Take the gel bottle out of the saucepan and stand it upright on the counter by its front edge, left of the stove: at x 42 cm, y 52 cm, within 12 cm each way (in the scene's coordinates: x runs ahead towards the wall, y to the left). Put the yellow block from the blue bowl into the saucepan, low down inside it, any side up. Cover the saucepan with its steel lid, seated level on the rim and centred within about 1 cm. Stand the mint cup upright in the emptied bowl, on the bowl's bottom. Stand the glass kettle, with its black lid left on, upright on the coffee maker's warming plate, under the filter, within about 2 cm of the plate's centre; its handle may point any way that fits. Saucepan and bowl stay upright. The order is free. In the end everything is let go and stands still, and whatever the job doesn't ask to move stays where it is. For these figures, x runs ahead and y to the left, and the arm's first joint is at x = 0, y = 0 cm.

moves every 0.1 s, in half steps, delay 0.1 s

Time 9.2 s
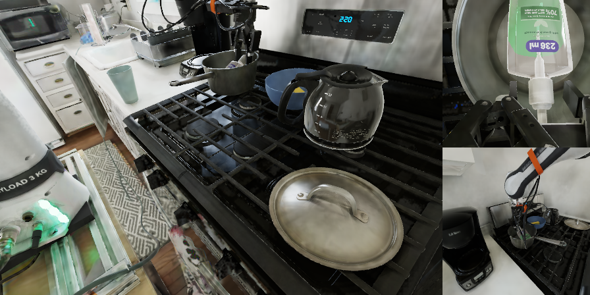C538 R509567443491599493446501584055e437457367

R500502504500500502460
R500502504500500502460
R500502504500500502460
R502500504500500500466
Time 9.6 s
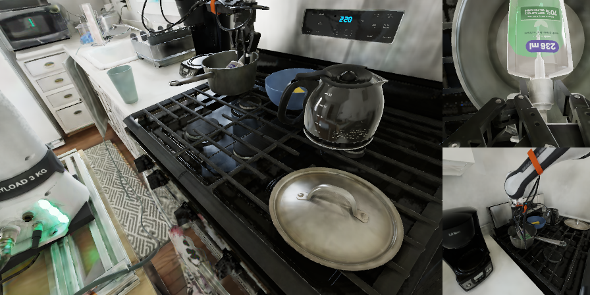C538 R509567443491599493446501584026e437457367

R502500504500500500474
R502500504500500500474
R502500504500500500474
hold
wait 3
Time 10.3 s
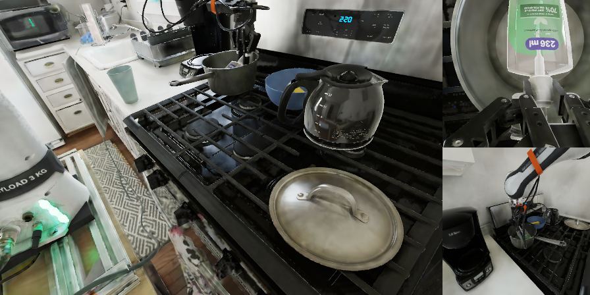C538 R509567443491599494446500584026e437457367

hold
hold
hold
hold
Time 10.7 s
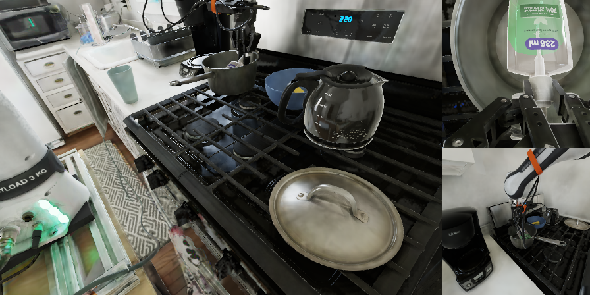C538 R510567443491599494446500584026e437457367

R498474500
R498448500
R489408513506488498490
R480374522509478493490
R462354531515466491490
R451346534519460490490
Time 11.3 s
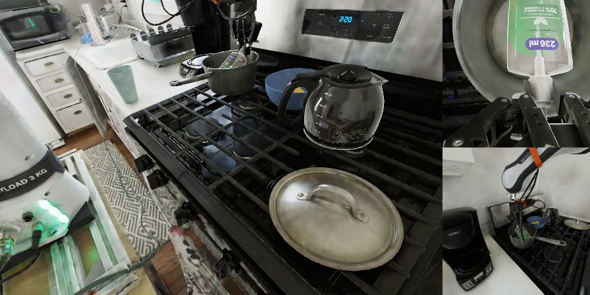C538 R510556448494600498439498579026e435455366

R438360531523456488490
R428378528523454490490
R417406521525454490490
R413428519527456488490
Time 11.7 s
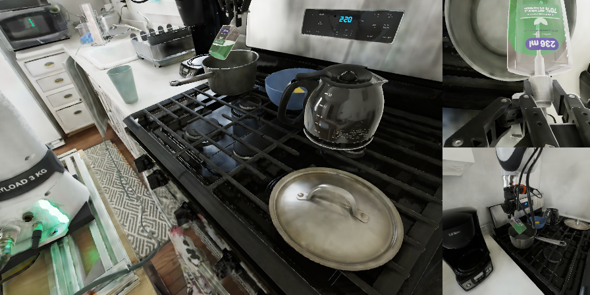C538 R501536459497599510421491561026e428447361

R432454506521468490490
R426468500521468490490
R420474503523468490490
R430480498521472490490
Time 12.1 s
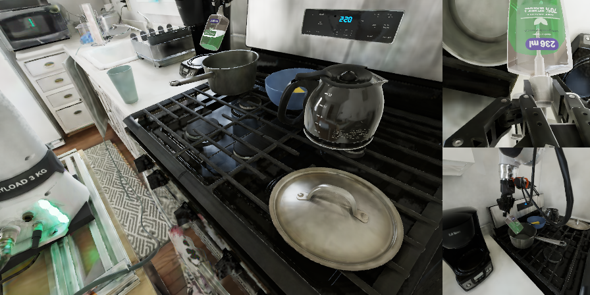C538 R492531464497598521412488546026e422443357

R419484497521472490490
R413488497523472490490
R415492495521474490490
R411498493521474490490
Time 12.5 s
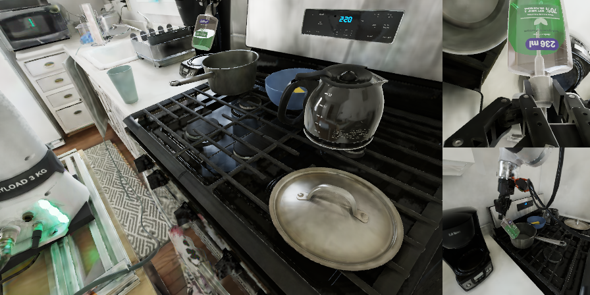C538 R480531469494595531406484531026e418440354

R407502494523472490490
R407506494523472490490
R405510494523474488490
R405512494523474488490
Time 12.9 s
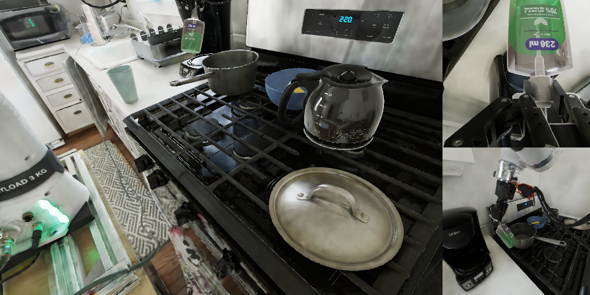C538 R467533473490591540403482515026e413438352

R403514494523474488490
R432508484515482489490
R434510483515482489490
R433512488517480489490
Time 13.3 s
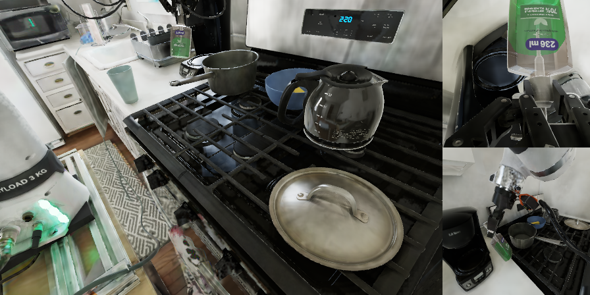C538 R457536476486588546402482504026e410437351

R421516495521478490490
R437514489515484489490
R437516489515482489490
R433518494517480489490
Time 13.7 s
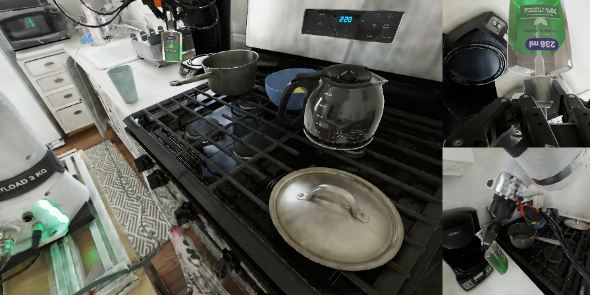C538 R444540479479583553402482489026e409437352

R426522498521478488490
R445520495515484489490
R446526499515484489490
R444532505517480489490
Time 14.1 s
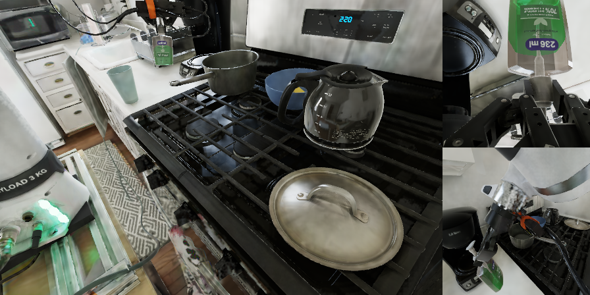C538 R434542482474578557404484479026e408437353

R435538511519478488490
R454532504513484489490
R454536506513484489490
R451534512515480489490
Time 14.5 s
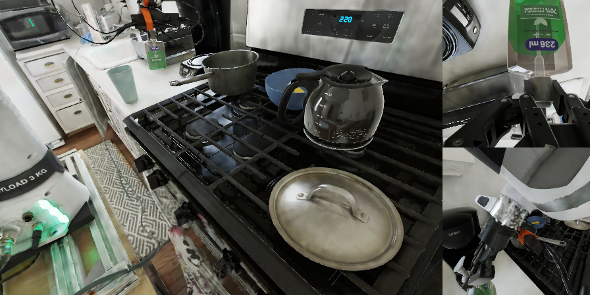C538 R423547486467572561407487465026e409439357

R444536521519478488490
R438542531521476488490
R439548537521476490490
R447548537519476490490
